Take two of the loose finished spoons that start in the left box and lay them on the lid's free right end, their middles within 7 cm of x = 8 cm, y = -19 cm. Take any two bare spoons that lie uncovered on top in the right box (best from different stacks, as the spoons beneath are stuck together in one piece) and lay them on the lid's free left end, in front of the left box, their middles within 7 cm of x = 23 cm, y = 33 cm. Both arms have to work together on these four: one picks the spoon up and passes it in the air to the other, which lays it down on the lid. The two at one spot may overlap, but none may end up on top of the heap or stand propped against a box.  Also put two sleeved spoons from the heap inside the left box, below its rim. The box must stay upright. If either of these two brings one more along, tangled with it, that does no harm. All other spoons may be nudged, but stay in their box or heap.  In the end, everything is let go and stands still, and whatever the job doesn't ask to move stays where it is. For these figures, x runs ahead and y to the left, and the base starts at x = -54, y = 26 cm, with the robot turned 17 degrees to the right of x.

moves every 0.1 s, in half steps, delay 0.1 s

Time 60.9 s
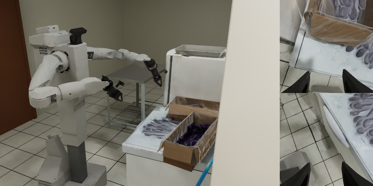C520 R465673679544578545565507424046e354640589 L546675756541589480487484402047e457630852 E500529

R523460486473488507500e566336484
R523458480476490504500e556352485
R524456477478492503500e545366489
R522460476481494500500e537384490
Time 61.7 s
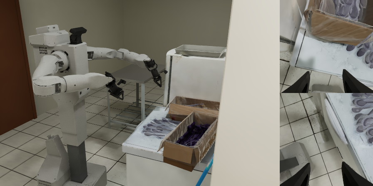C520 R465672679537584539569503428046e362623587 L546675756541589480487484402047e457630852 E500529

R515472487
R511480490
R506488492
R506490492
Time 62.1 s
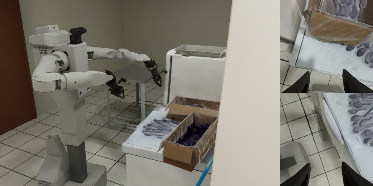C520 R467670678538584538569501428046e364619587 L546675756541589480487484402047e457630851 E500529

R504492494
R503494497 L500496500
R501494497
R501494497
R499496498
R500496500
R502496499 L500496500
R500496500
R500496500
hold
R500496500
R500496500 L501496502
L501496502
L500496500
R500496500 B504497501
L501496502 B508495503
B512492504
R500496500 B515490504
B516489504
B517489504
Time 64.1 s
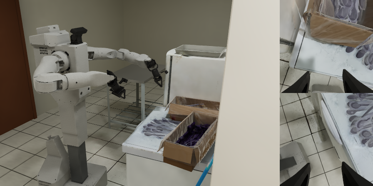C520 R470670676538584539570501429046e367619584 L548675754542589480487484402047e458630850 E500529

R500496500 B517489504
R500496500 B517489504
B517488504
B516488504
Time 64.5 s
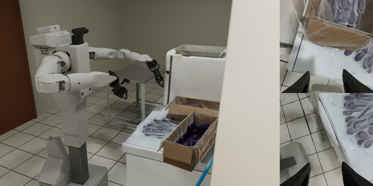C520 R473670673538584539571501429046e371619581 L551675752542589480488484402047e460630847 E500529

L500496500 B516488504
B516489505
B517489504
B517489504
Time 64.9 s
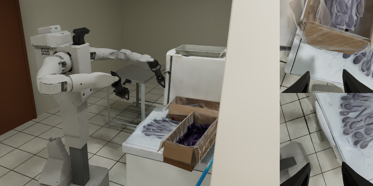C520 R477670670537584539571501430046e376619577 L554675750542589481489484402047e462630843 E500529

R500496500 B517489504
B517489504
B516489505
R500496500 B516488505
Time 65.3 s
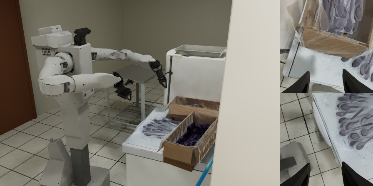C520 R481670667537584540572501430046e380619573 L557675748542589481490484402047e465630841 E500529

B516488504
B517488504
L500496500 B517489504
R500496500 L500496500 B517489504
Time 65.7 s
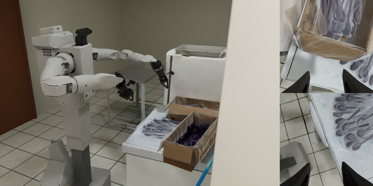C520 R484670665537584540572501431046e385619569 L560675746542589482491484402047e467630838 E500529

L500496500 B517489504
R500496500 B516489504
B516488504
L500496500 B516488504
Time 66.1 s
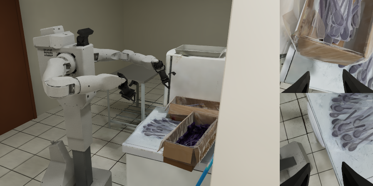C520 R488670662536584540573501432046e389619566 L563675744542589482492484402047e469630835 E500529

L500496500 B517488504
R500496500 B517489505
B517489505
L500496500 B517489504
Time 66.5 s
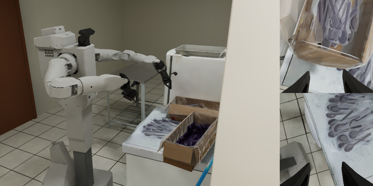C520 R492670659536584541574501432046e394619562 L566675742543589482493484402047e471630832 E500529

R502496499 L500496500 B516489504
L500496500 B516489504
L500496500 B516489504
L500496500 B517488504
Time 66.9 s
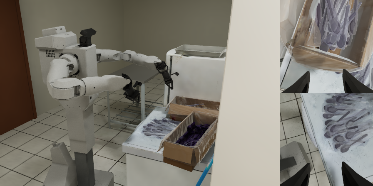C520 R496670657535584541574501433046e399619559 L569675740543589483494484402047e473630829 E500529

L500496500 B517488504
L500496500 B517488504
L500496500 B517488504
L500496500 B516489505
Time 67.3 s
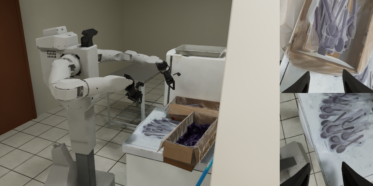C520 R500670654535584541575501434046e403619555 L572675737543589483495484401047e476630826 E500529

R500496500 B516489505
B516489504
L500496500 B516489504
B517489504
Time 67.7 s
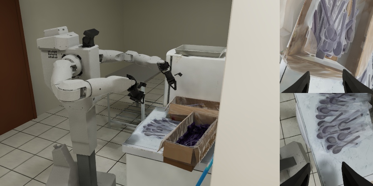C520 R503670651535584542575501434046e408619552 L575675736543589484495484401047e478630823 E500529

L500496500 B517489504
L500496500 B517488504
L500496500 B517488504
L500496500 B516488504
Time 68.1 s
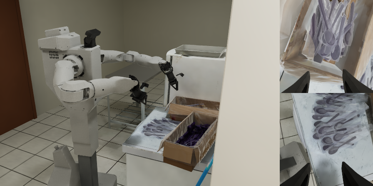C520 R507670649534584542576501435046e413619548 L579675734543589484496484401047e480630820 E500529

L500496500 B516488505
R500496500 L500496500 B516489505
L500496500 B517489504
L500496500 B517489504
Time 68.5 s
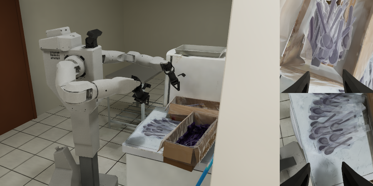C520 R511670646534584542577501436046e418619545 L582675732543589484497484401047e482630818 E500529

L500496500 B517489504
R500496500 L500496500 B517488504
R500496500 L500496500 B516488504
L500496500 B516488504
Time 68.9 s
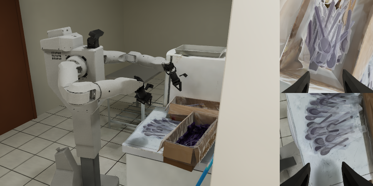C520 R515670643534584543577501436046e423619541 L585675730543589485498484401047e485630815 E500529

L500496500 B516489504
L500496500 B516489505
L500496500 B517489505
L500496500 B517489504
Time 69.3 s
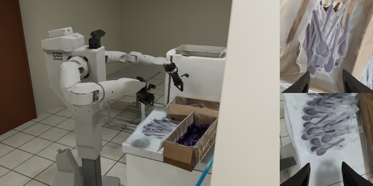C520 R519670641533584543578501437046e427619538 L588675728544589485499484401047e487630812 E500529

L500496498 B517488504
L500496500 B517488504
L500496500 B516488504
L500496498 B516489504
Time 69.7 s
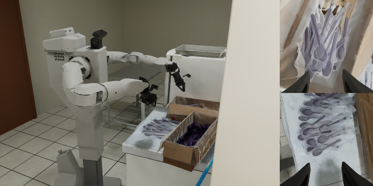C520 R523670638533584543578501438046e432619535 L591675726544589486500484401047e490630809 E500529

R500496500 L500496500 B512492503
L500496498 B508494502
R500496500 L500496500 B504497501
L500496500
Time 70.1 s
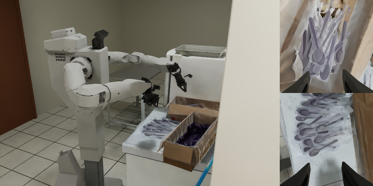C520 R526670637533584543579501438046e435619533 L593675725544589486500484401047e491630808 E501531

L500496500
R500496500 L500496500
L500496500 E529628
L500496500 E529628
R500496500 L500496500 E515583
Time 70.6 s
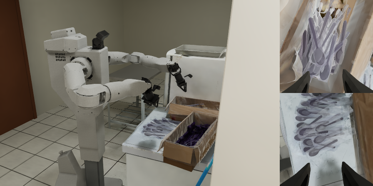C520 R526670637533584543579501438046e436619533 L593675725544589486500484401047e491630808 E503542

L500496500 E501519
L500496500
L500496500
R500496500 L500506502500496498500
L502518506502492496500
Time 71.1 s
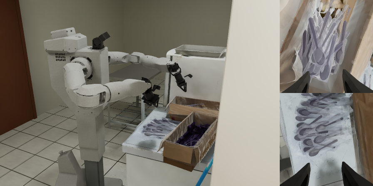C520 R526670637533584543579501438046e436619533 L593675725544589486501484401047e491630808 E506555

L505544512504486494500
L507556515503482492500
L501552510502488496500e498504500
L502542506502492498500e502500496
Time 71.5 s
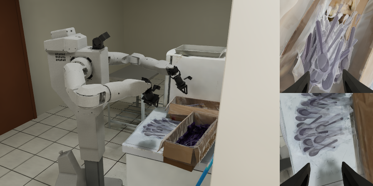C520 R526670637533584543579501438046e436619533 L594685728549587493511485402047e491633807 E506555

R500496500 L512522505502494496500
L518508503500494494500
L512516501
L506518502500496498500
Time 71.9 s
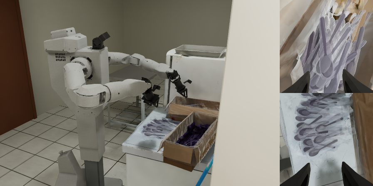C520 R526670637533584543579501438046e436619533 L596689728551586495514485402047e491634807 E506555

L504514502
L506512500
L508512499
L508512499
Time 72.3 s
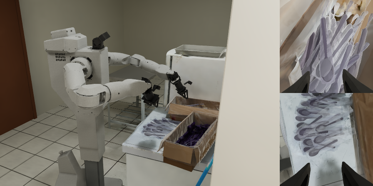C520 R526670637533584543579501438046e436619533 L598692729552585495516485402047e492635806 E506555

L506512500
L504506500
L500502502
hold
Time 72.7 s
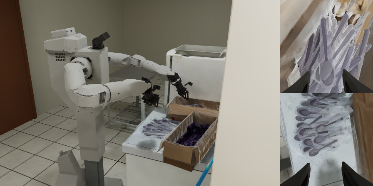C520 R526670637533584543579501438046e436619533 L598693728552585495516485402047e492636805 E506555

hold
R500496500
hold
R500496500
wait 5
L500496500
L506504500502498500492
L510512499502498500492
L520530498500500500485
L526546494500500500489
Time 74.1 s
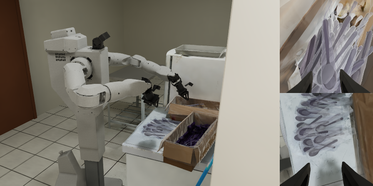C520 R526670637533584543579501438046e436619533 L601696729553585496516485402034e493637803 E506555

R500496500 L526550498502498502488
L522548494500500502494
L519534490
L518524497
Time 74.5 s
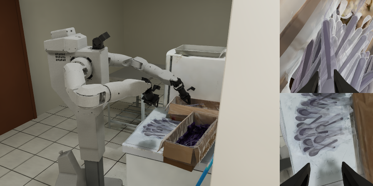C520 R526670637533584543579501438046e436619533 L606706729553585497517486403022e495640799 E506555

L512514497
L508510495e503514486
L504504496e499514490
L500506496
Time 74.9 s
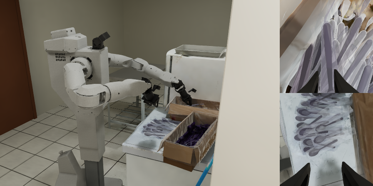C520 R526670637533584543579501438046e436619533 L608708729553585496517485403022e496642797 E506555

L498502496500500502486
L500498498502500502486
L500496496500500500494
L500494496
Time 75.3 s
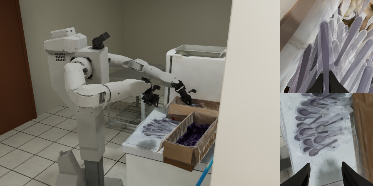C520 R526670637533584543579501438046e436619533 L608709729552585497517486402007e496643797 E506555

L500496498
hold
L500496500500500500493
L500496498500500500493
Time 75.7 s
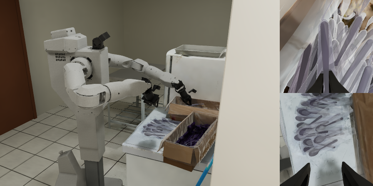C520 R526670637533584543579501438046e436619533 L608709729552585497517486402007e496643797 E506555

L500496498500500500494
L500496500
hold
L500496500
L500494500
L500480500
L500468500
L500444502
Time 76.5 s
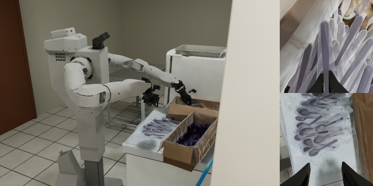C520 R526670637533584543579501438046e436619533 L607709728552586497517487402007e496643797 E506555

L504420500
L508404505
L509404509
L503430508e499482508
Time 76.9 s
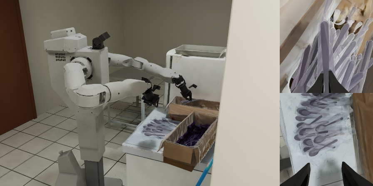C520 R526670637533584543579501438046e436619533 L608694728552585497517486402007e496639798 E506555

R500496500 L500454506e498490506
L498482506
R500496500 L495502506
L496500506
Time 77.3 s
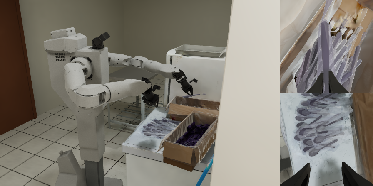C520 R526670637533584543579501438046e436619533 L608687727553585496516486402007e496637799 E506555

L498498506
L498496506
R500496502 L498496506
L500496506
hold
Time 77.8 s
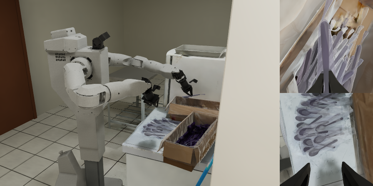C520 R526670637533584543579501438046e436619533 L608687728553585497517486402007e496637799 E506555

hold
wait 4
R500498502 L494498495500506500494
R500498504 L487496491502510500494
R501498510502498498500 L475494484502522500494
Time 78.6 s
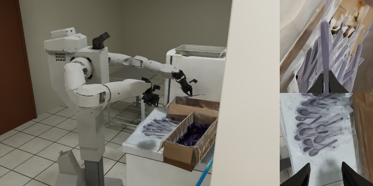C520 R526670637533584543579501438046e436619533 L607687727552585495514486402007e495637800 E506555

R501500514504496498500 L466492479502532498494
R502500520504494498500 L460492477502536498494
R500502522504494498500 L458492479504536498494
R500502522504494498500 L456490475502536498494
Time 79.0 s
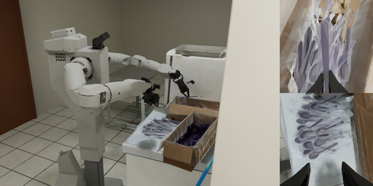C520 R527669640534582546580500440046e437619533 L599688722550585484489488401007e492635804 E506555

R500504520504494498500 L456488472502538496494
R500504520506494498500 L456488475502538496494e486470523
R500502520506494498500 L456490477502536498494e488466523
R499504518504494498500 L460482477502536496494
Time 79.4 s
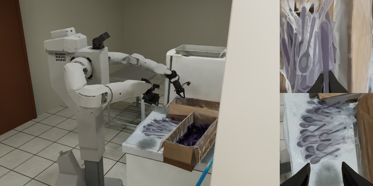C520 R527670644534580550583501444046e438620534 L588690716543586472462489408007e489633809 E506555

R500504520504494498500 L466474473502536494494
R500502522504494498500 L460482471502538494494
R500502520504492500500 L456490473502538496494
R502502520506492498500 L454492476502538498494e495464512
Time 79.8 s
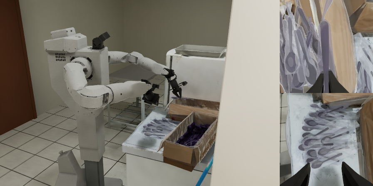C520 R527671647533578554585501448046e439621535 L580686710538584460438491422007e488629812 E506555

R503502518506494498500 L456490475502536498494e499462510
R500504520504494500495 L462476471500540494494
R500504520504494498495 L467468469497538490494
R500502522504494498500 L464478471497536492494
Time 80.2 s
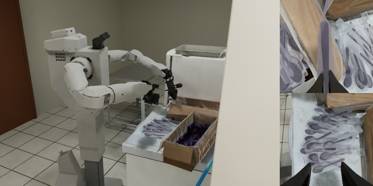C520 R527671651532575558587500451041e441622536 L571685705527583452419493442007e487625813 E506555

R498504520504494500500 L456490471500538496494
R500504520506494498500e507518507 L456492471500538498494
R502504520506494498500e507520507 L458488471500538496494
R498508520506494500500 L461482467498538494494e504502496
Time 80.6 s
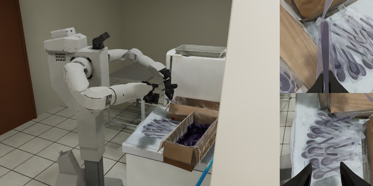C520 R528671655531572562589500454041e443624537 L560686701514583447406493466007e487623814 E506555

R498508520504494500500 L459482465498538494494e505510494
R500502520504494498500 L453494466498538496494
R500502520504494500500 L445506466500540500494
R500504520506494500500 L449498464498540498494
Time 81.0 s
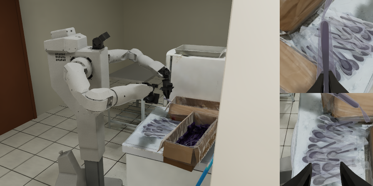C520 R528672658530570565591501458041e444627538 L551685695500582443400495492007e488624813 E506555

R500504520506494498500e507518507 L459484461496540496494e513512483
R499504518504494500500e507518507 L461480463498538496494e513520483
R497506518504496502500 L461494469498532498494
R499504514 L460512479500524502494
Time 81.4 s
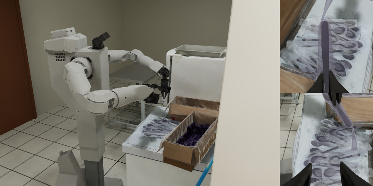C520 R528674662528568568592502461041e446629539 L544682689489581443402498518007e490625810 E506555

R499500512502496498500 L470502482498520500494
R501498510 L478494482498518498494
R501498508502498500500 L480492482498516498494e507514489
R499500508 L483490483500516498494e505516490
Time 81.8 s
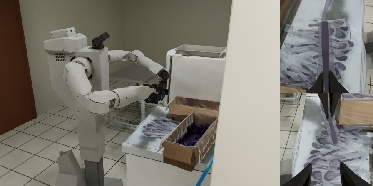C520 R528674663528567569593500463041e447630540 L540683687482581445404498529007e491626809 E506555

R499500508504498500500 L483498485498514500494
R500498504 L483508491500508502494
R500498504 L487502491500508500494
R500498504 L487496489500512498494
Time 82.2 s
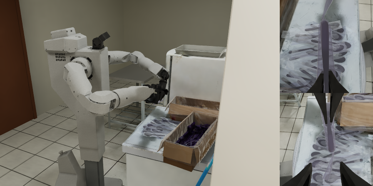C520 R528674664527565571593501463041e447630540 L537683686479581445406499535007e492628807 E506555

R500500504500498500500 L487494489500510498494
Re500508502 L491496491
Re498508502 L498494494
R496500502 L500494496
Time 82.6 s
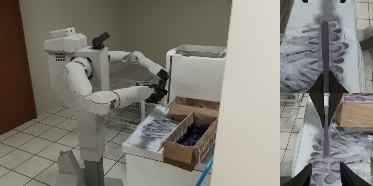C520 R528673665527565571593500464041e447631540 L536683685477581446408499538007e492628807 E506555

L500494496
L498494496
R500496502 L500496498
L500496500
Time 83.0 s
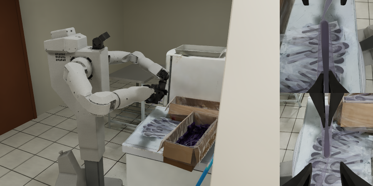C520 R528674665526565571593501464041e448632541 L536683685477581446408499539007e493628807 E506555

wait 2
R500496500
R500496500
R500496500
hold
R502496500
L500496500
R502502506
R507506513
R510514525502500500489
R514518529502500498489
R512518527502500498495
R507512517
